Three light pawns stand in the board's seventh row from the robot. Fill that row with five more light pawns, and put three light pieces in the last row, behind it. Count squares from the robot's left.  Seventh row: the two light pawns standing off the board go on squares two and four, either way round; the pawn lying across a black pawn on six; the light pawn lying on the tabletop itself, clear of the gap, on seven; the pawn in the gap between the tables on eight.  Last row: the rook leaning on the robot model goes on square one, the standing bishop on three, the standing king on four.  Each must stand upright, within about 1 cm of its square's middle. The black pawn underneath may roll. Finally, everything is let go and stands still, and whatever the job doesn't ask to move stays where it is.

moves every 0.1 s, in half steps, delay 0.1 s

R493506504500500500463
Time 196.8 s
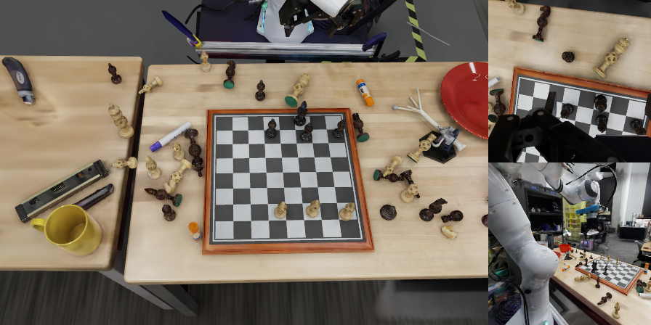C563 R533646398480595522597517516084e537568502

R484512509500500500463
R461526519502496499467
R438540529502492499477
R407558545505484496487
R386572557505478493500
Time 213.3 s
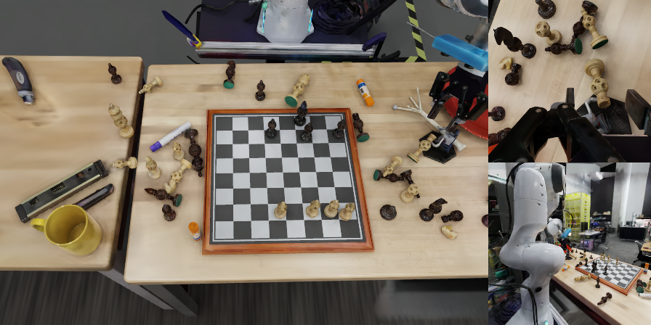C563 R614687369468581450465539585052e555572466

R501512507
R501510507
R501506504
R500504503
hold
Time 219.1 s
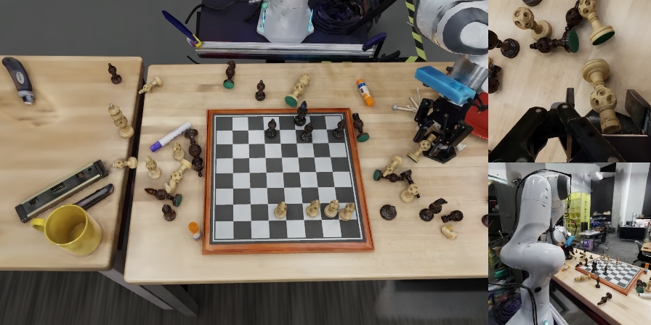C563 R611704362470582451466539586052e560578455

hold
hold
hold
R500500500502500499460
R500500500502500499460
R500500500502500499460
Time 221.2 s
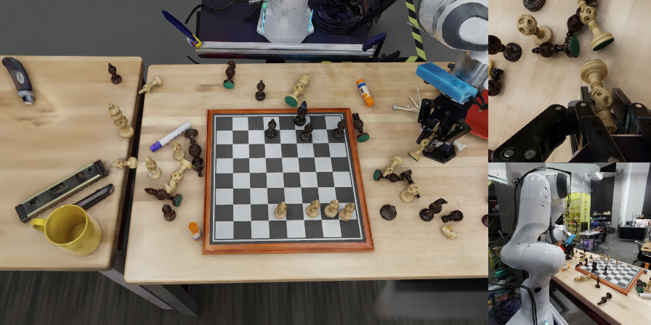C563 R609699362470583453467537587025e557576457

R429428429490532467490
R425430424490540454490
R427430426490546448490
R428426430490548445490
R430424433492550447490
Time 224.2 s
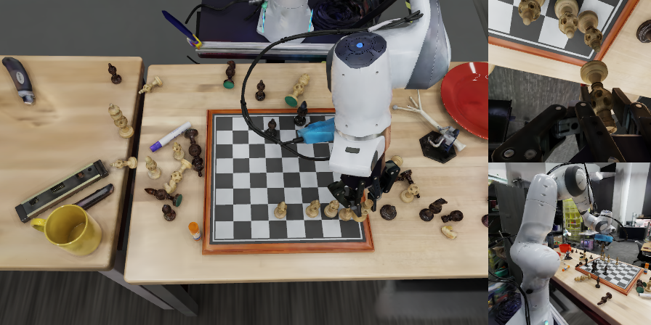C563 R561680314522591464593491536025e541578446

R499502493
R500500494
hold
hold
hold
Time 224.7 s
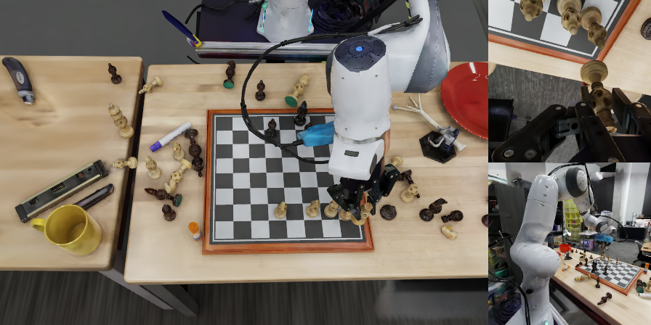C563 R561680313522591464593491535025e541579445

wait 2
R498508504
R498516504
R497538503
R497554503501498502490
R497550503
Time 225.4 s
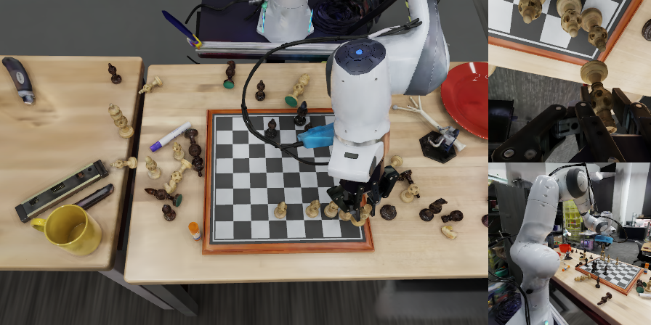C563 R561682313522591464593491534025e541580444

R497550505
R497542505501498502490
R497538505
R497532505
R497520505
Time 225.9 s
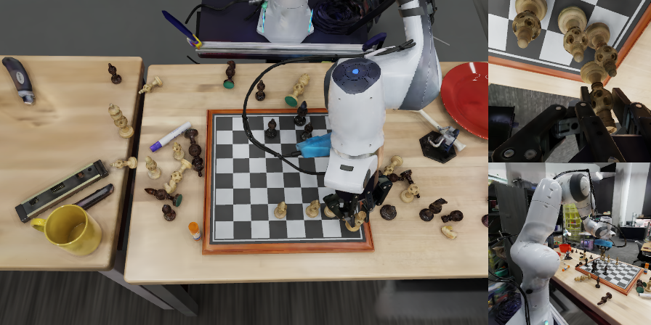C563 R561691313521592466594491533025e541583440

R498518504
R498516507
R498518507
R498518507
R498518507
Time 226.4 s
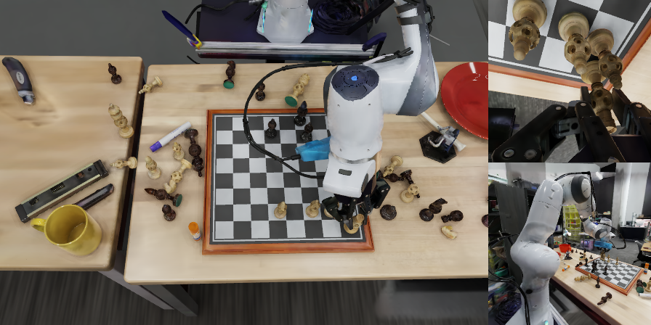C563 R561695312520592466594492533025e541584438

R498516507
R498510507
R498506507
R498502507
R498502507
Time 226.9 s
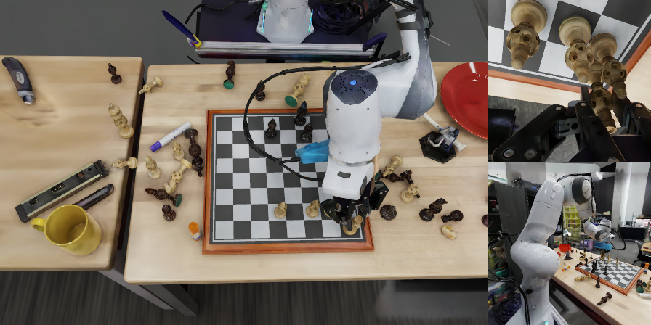C563 R561697312520592466594492533025e541585437

R498502507
R498502507
R499502508
R499502508
R499502508
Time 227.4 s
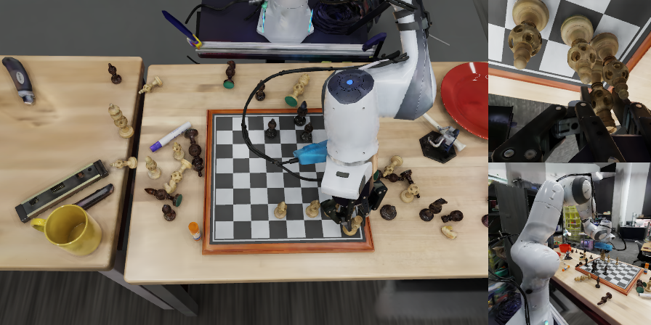C563 R561697312521591465593492535025e541585437

R499502508
R499502508
R498502507
R500502506
R500502503
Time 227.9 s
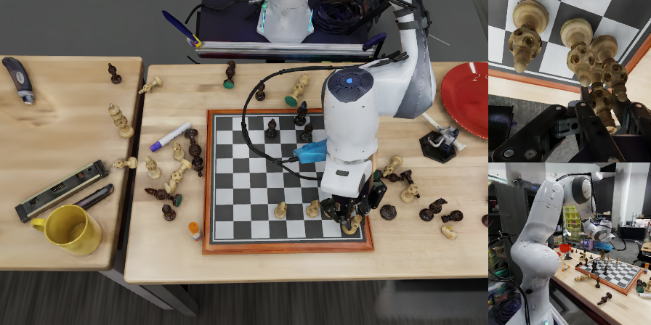C563 R561697313521591465593492535025e541584438

hold
hold
hold
R500502503502500499514
R501502502502500499514
R501502502502500499514
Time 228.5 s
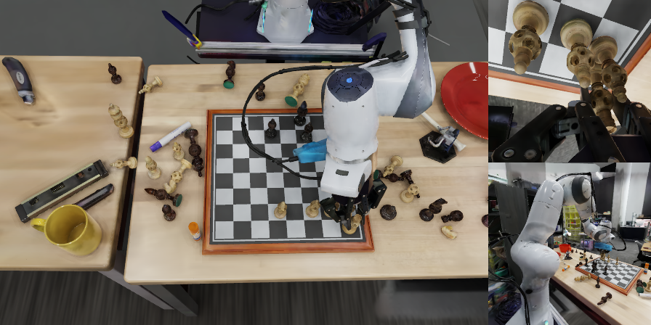C563 R561697313521591465593492535029e541584438

R502496496500500500507
R502490490
R502488490
R502488490
R502490490
R502494493
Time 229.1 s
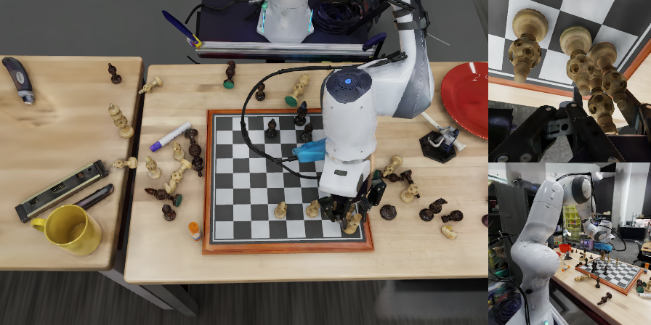C563 R561698314521592466593491535039e541584438

R502498496
R500500500
R500492503
R497482505
R495450510
R492422512
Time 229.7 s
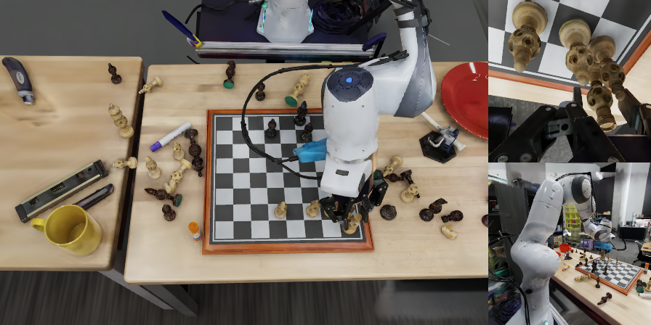C563 R561696313522591466593491535039e541583439

R492392515513510494500
R489376517527520488500
R493384519534528484500
R496402517538530483500
R506448526538532486500
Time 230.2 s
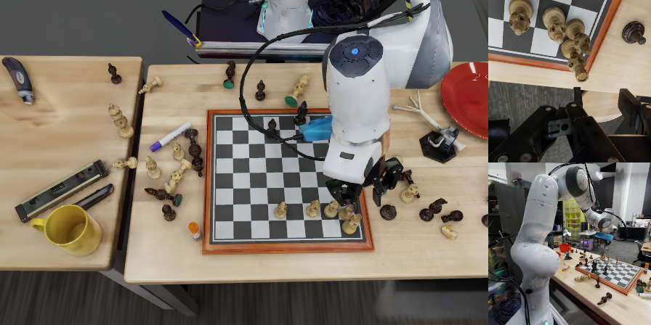C563 R562675316528593475594479527039e540579445

R514484532539532488500
R525528545545536488500
R533556551552540487500
R539578556559544487500
R546590555565548487500
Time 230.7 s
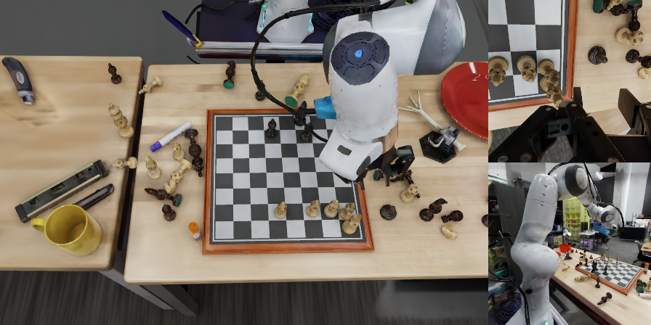C563 R566671325533594494594467505039e539578446

R550588552566548489500
R551580551564546493500
R551566548557540496500
R550554547551536499500
R548546541537528500500
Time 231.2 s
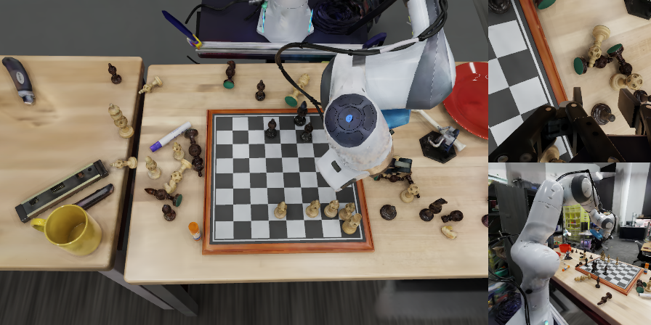C563 R574685340543588522588465467039e540584438

R544544536525520502500
R535538526515514503500
R525534521508510504500
R513526510505510503500
R505520503503510503500
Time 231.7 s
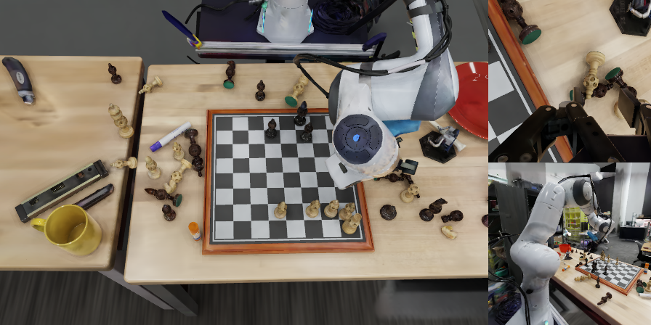C563 R582691347546583532584471455039e542586435

R500518497501510504500
R500516497501510504500
R499516496501510504500
R499516496501510504500
R502514496500508503500
R502510496
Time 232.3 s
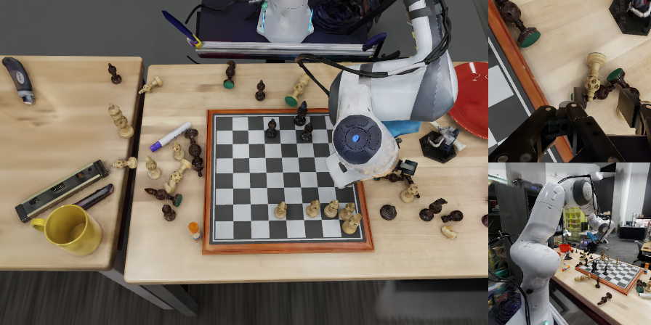C563 R583692347546583532583472452039e542586435

R502506499
hold
hold
hold
hold
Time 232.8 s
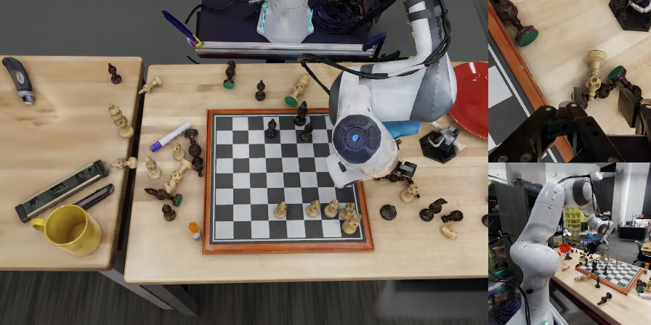C563 R583694347546583531582472451039e542586435

R503506500
R505510503
R515528508
R522540513
R519538510
R519538510498498501500
R518532509
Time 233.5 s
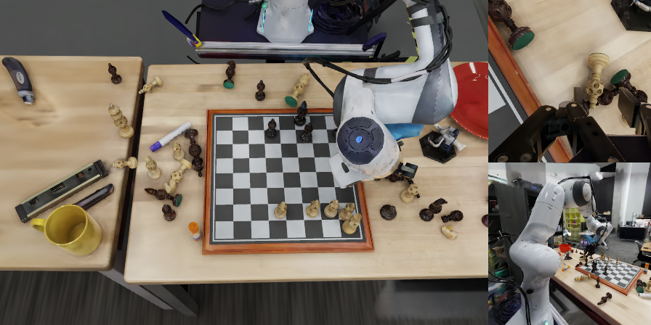C563 R586699349546583531582473450039e543587435

R515528508
R515524508
R510516505
R510514505
R511514504
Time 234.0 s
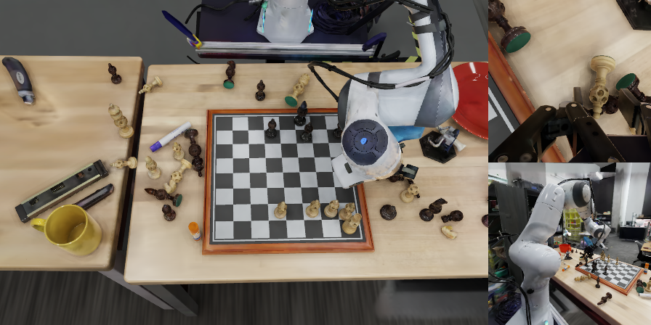C563 R588703350545584530582474450039e545587434

R512516505
R511516504
R511516504
R510514502
R507510502
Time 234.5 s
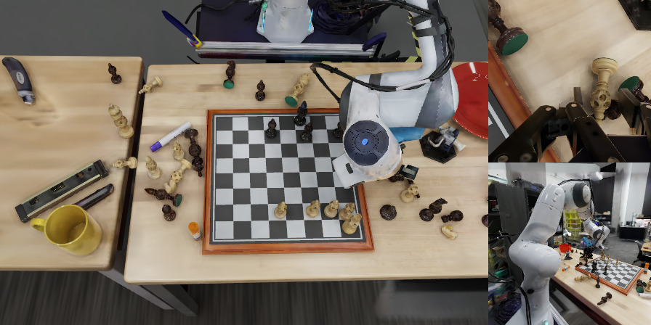C563 R589705351545584530582474450039e545588434

R506506500
R506504500
R504502499
R504502499
R503502500
hold
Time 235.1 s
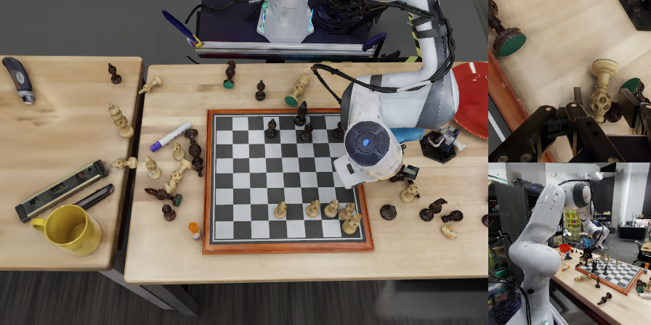C563 R590706351545584530582474450039e545588434

hold
hold
hold
hold
hold
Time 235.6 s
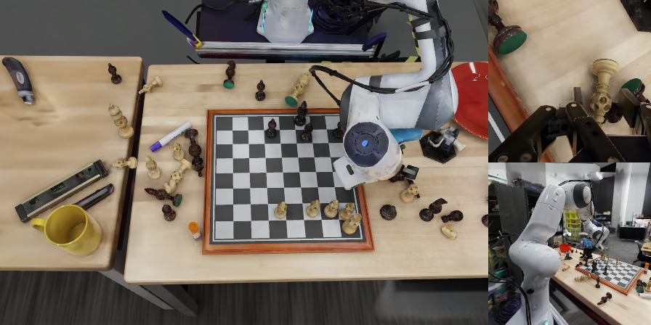C563 R590706351546584530583473451039e545588433

hold
hold
R500500500500502500461
R500500500500502500461
R500500500501500502465
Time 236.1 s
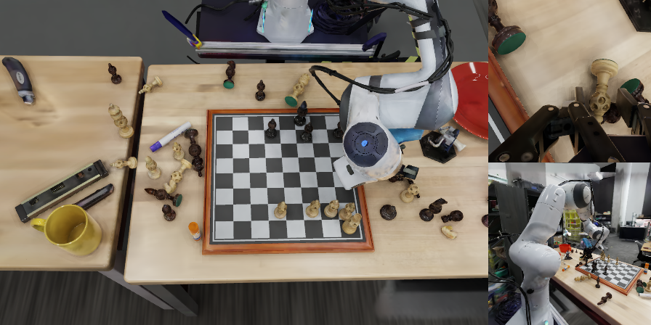C563 R590706351546583530583472451030e545588433

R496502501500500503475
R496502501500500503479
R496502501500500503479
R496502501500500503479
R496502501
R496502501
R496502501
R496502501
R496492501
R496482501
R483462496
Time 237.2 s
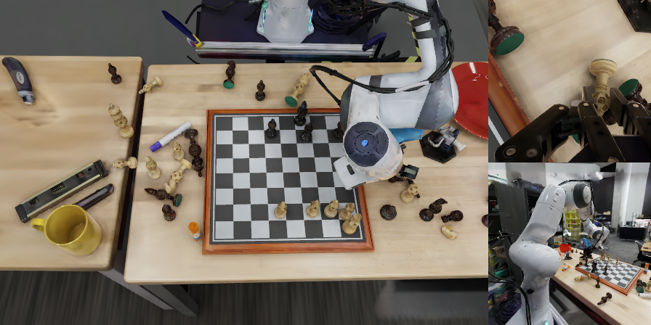C563 R590706351546584530583472451021e545588434

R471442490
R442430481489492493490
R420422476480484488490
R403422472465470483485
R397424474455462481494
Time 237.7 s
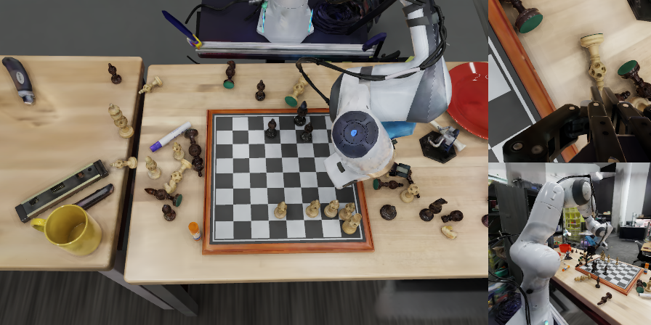C563 R581699346545586524584468457003e542585436

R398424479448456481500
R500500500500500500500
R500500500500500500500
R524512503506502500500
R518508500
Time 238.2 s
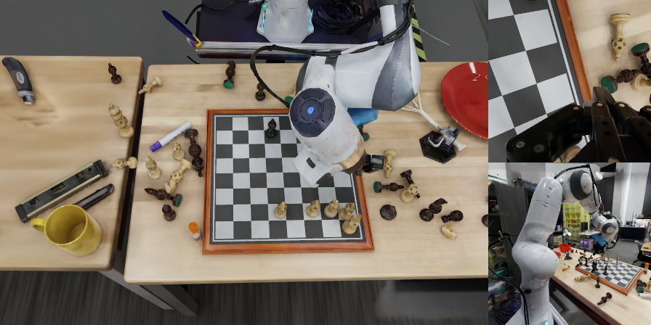C563 R567692343546587516587459473000e537582441

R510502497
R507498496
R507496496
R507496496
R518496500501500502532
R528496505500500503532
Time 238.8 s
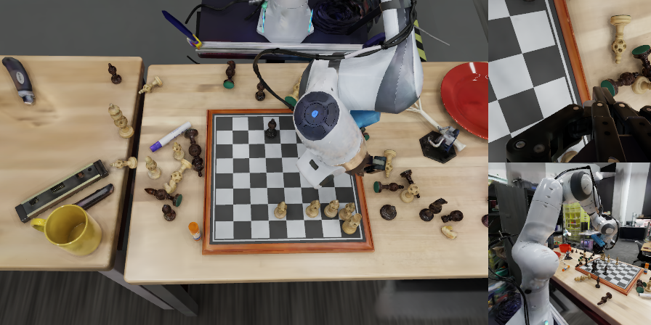C563 R568694343546587517587459473002e538582440

R543496514493496516528
R555494522486492527519
R572492536481486542509
R584486550476482552500
R579484554474482553500
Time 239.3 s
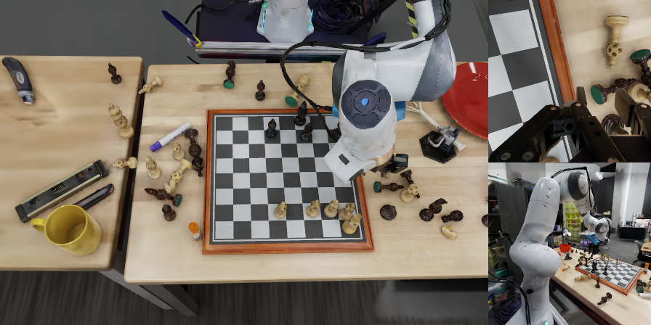C563 R577695344530594513594472480032e543581443

R571486553476482549500
R551500548483488538500
R535516538489492527500
R515524527494496515500
R500526516498498507500
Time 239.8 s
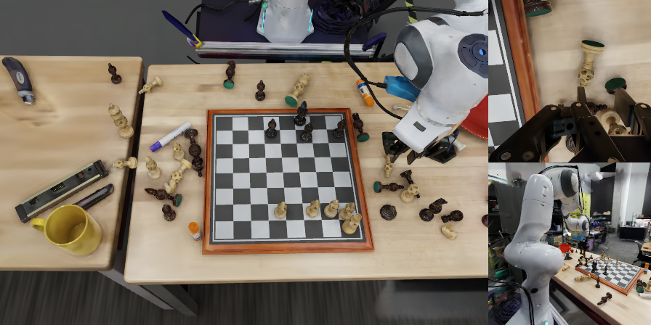C563 R592695351502600502600498492032e550577450

R491518508
R491512505
R491506502
R493504501
R493504501
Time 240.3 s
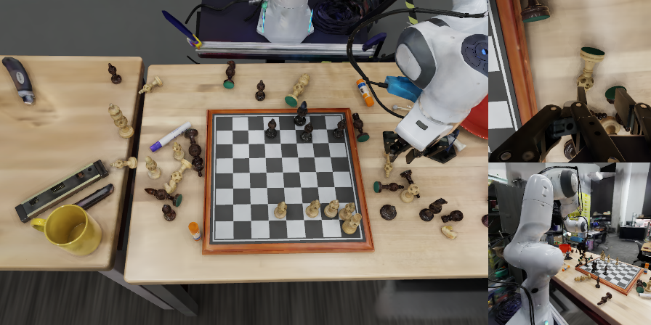C563 R592697353500600501600500493032e551578450

R493504501
R493504501
R494502502
hold
hold
hold
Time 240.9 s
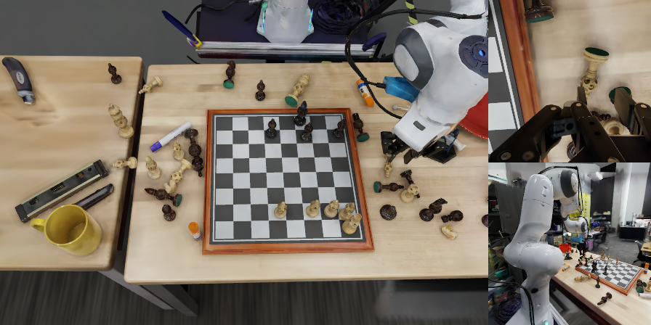C563 R591698353500600502600500492032e551578450

hold
R498506501
R496516501
R494530502
R493540504499500498500
R493542501
R494536502
R497528500
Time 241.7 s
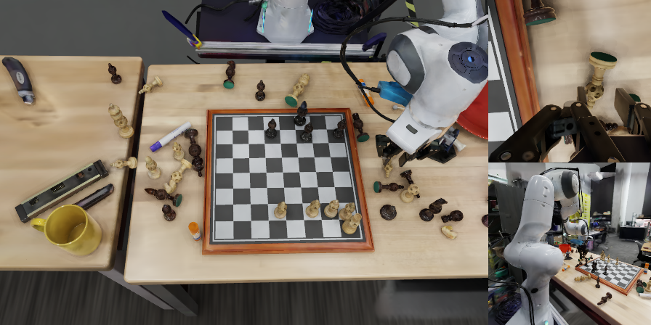C563 R590703353500600501600500492032e551578449

R499522498
R500520497
R500520497
R500518497
R500516497
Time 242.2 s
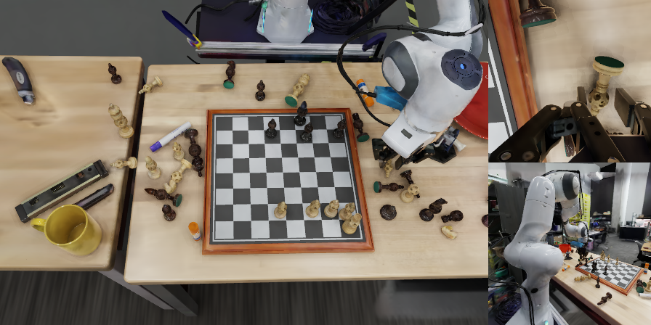C563 R590707354500600501600500492032e552580447

R500516497
R500512497
R499508498
R499504498
hold
